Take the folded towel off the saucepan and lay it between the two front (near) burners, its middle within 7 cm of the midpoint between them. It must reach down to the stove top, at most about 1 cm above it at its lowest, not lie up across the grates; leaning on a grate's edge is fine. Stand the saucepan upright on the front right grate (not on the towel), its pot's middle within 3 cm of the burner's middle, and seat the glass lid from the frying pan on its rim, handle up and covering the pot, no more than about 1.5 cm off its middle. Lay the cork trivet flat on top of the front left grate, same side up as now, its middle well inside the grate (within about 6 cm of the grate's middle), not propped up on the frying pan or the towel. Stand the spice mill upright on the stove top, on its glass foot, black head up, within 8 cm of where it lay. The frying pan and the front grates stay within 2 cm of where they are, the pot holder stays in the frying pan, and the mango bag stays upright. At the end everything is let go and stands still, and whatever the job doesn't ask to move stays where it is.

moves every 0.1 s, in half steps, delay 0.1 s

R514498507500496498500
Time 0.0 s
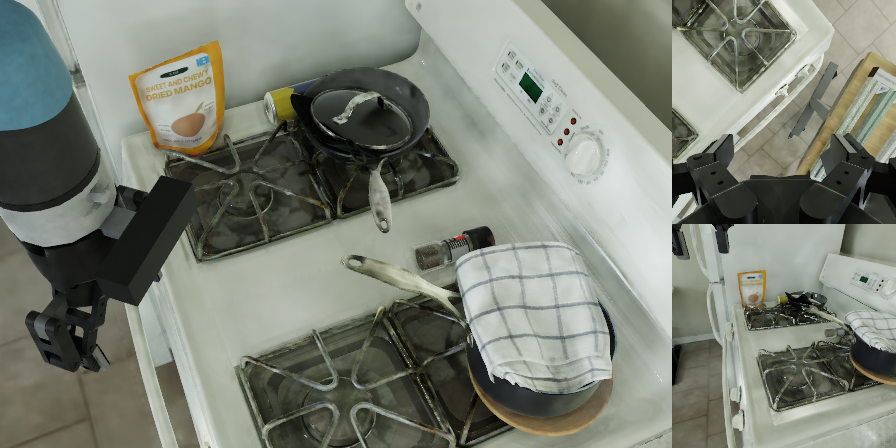C553 R453637327504600501466502406085

R552496528499484492500
R602494561497466484500
R645500604496450478500
R664508646498442474500
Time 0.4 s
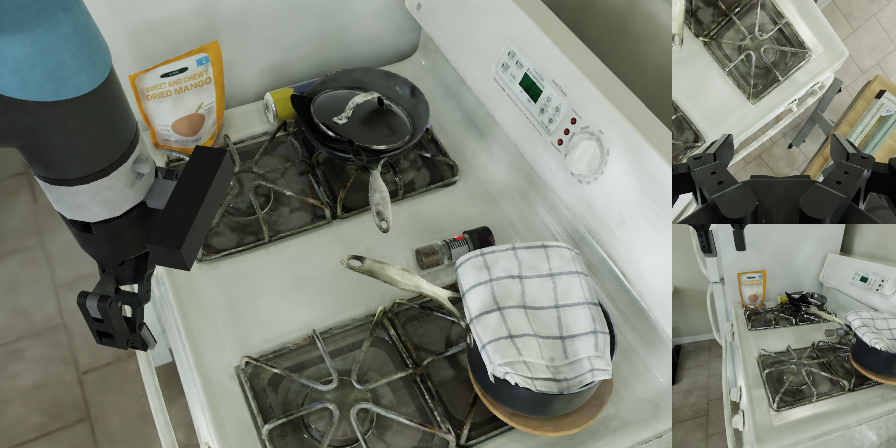C553 R465636334510599501479503402085

R664520682498438470500
R644532703498438470500
R614540703498444472500
R578540676499456480500
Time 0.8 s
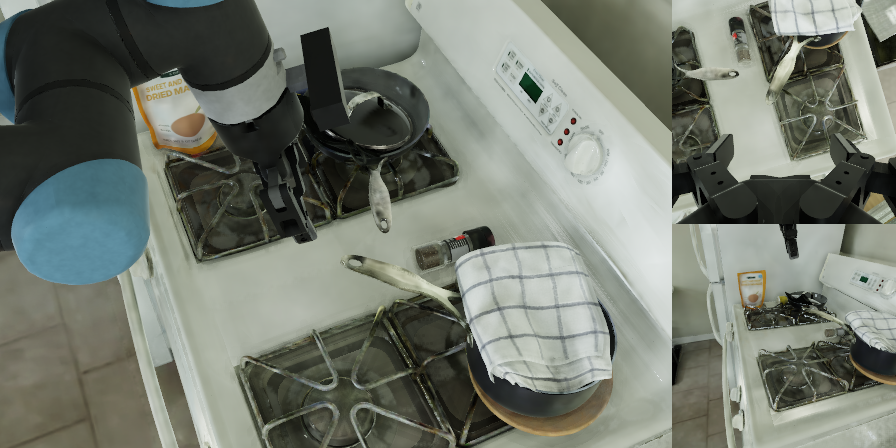C553 R493639366528596507517502402085

R542530617501472486500
R516518555500486494500
R501508512
R498506500
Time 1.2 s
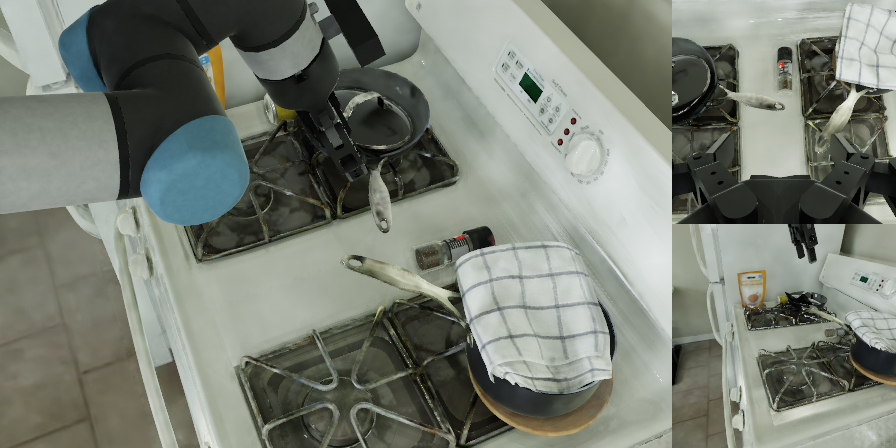C553 R501644386534593513534500406085

R498504500
R498504500
R498504500
R498504500
R498504500
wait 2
R506506498496502502500
R524514496488506505500
R551524490477510506500
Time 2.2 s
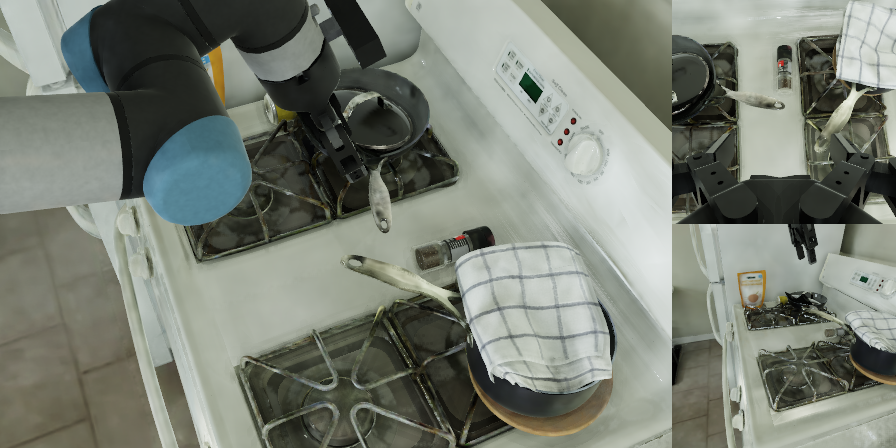C553 R502645386533594511533499406085

R577534485467514508500
R598544481457516509500
R610550480447518508500
R616554480441516506500
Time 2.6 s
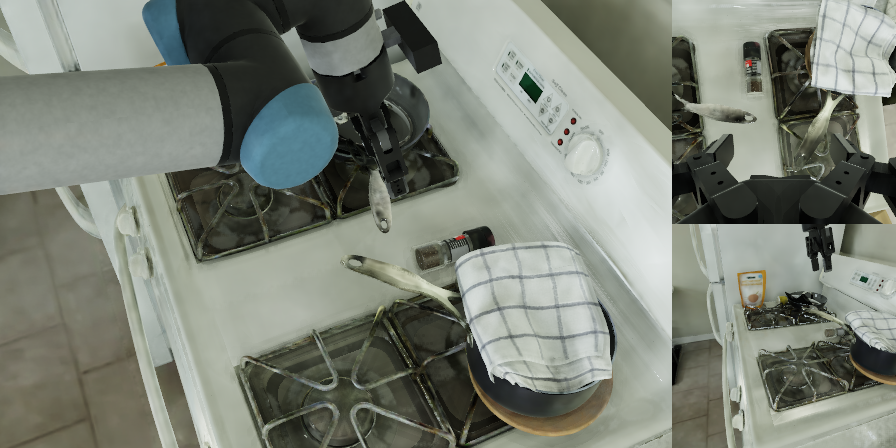C553 R516652383528595487526480406085

R613556484438514504500
R611558490438510502500
R604556497438506498500
R594552503442500496500
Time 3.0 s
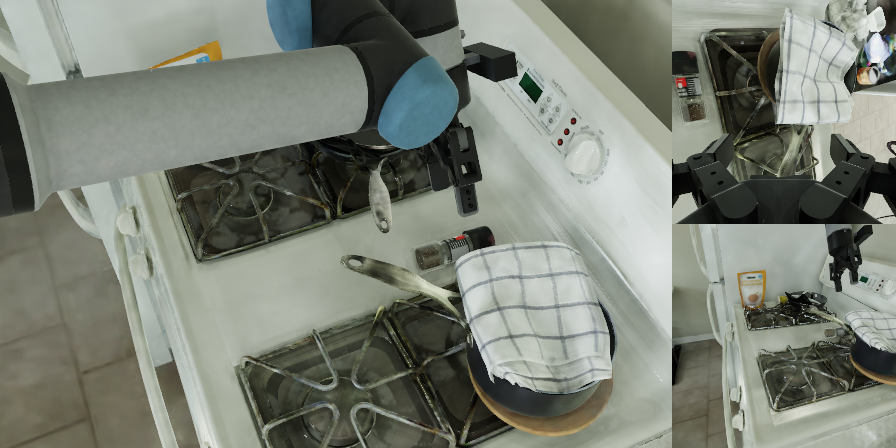C553 R536662380523583449520445419085

R582546508446498496500
R565540511456496497500
R549530511466496496500
R530518508480496497500
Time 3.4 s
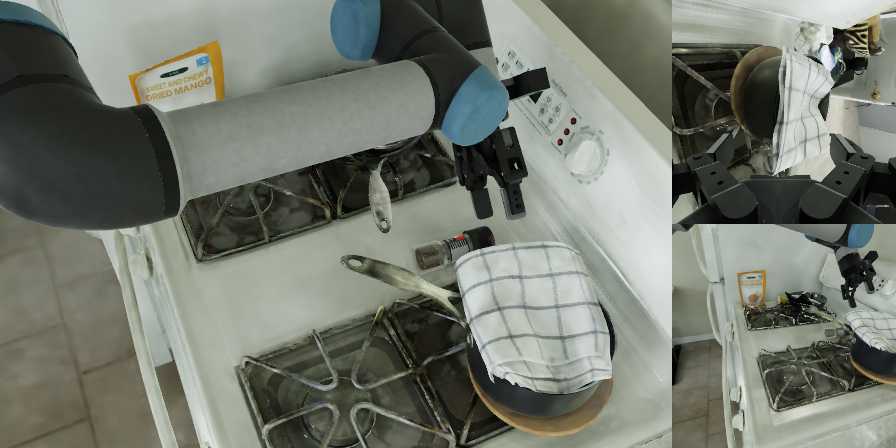C553 R550671381525562426520422441085

R516506505492498497500
R506500502
hold
hold
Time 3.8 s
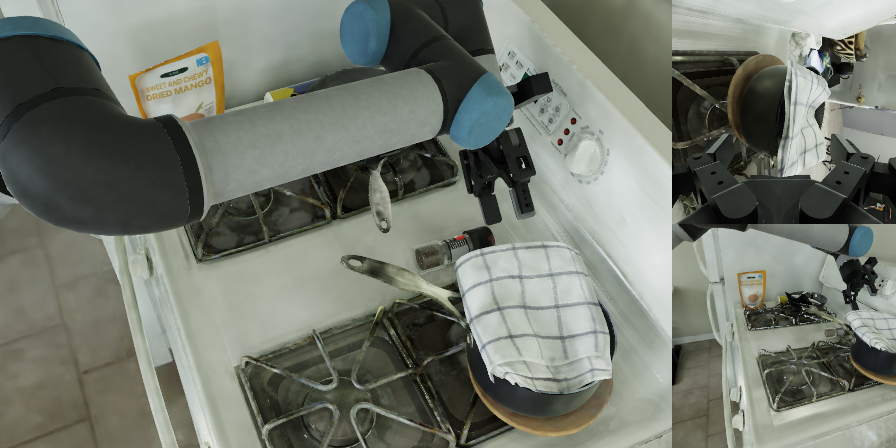C553 R552673382527558423520418446085

hold
R505504492500500498483
R507512482500500498483
R510518475500500498484
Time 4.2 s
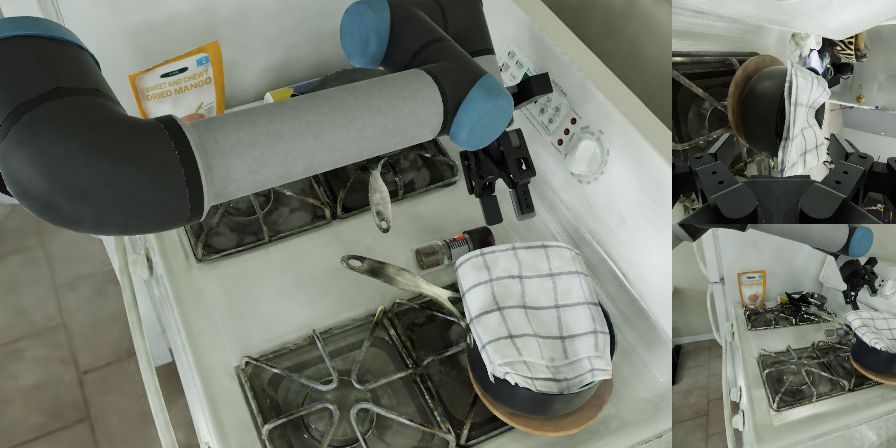C553 R553674381527557423519418446077

R512514473
R512510471
R508502478
R506502478
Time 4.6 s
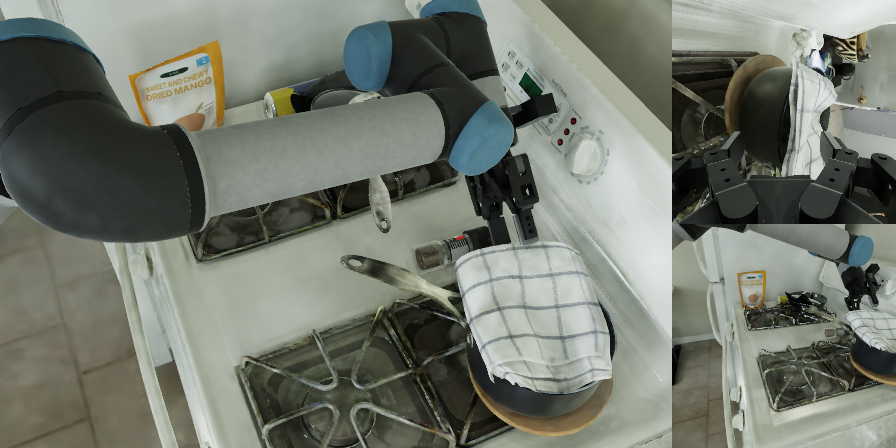C553 R554678377527557423519418446068

R508504476
R510510471
R510508471
R510508471
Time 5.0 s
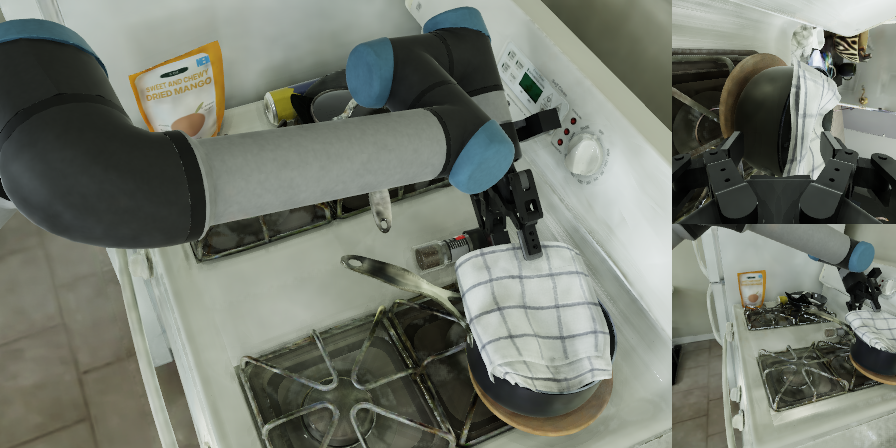C553 R556681373527557423519418446068

R508502478
R505496484
R503494490
R502466496500500498492
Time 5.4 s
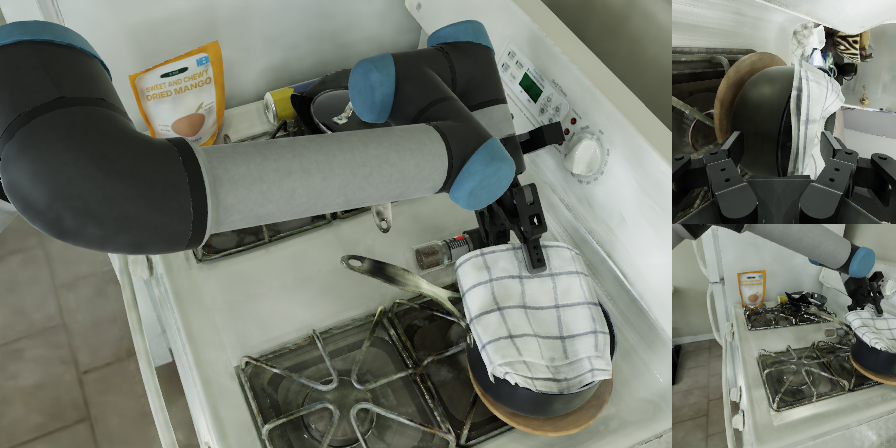C553 R557683370527557423519418446068

R500440502500500498492
R500444502500500498460
R500468500500500498460
R500486498500500498460
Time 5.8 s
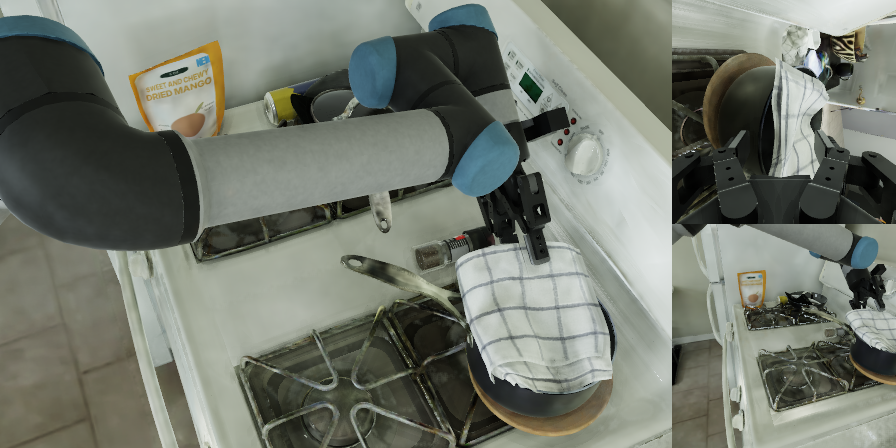C553 R557677370527557423519418446051

R500488500500500500460
R500488500500500500471
R500490500500500498482
R500494498500500498484
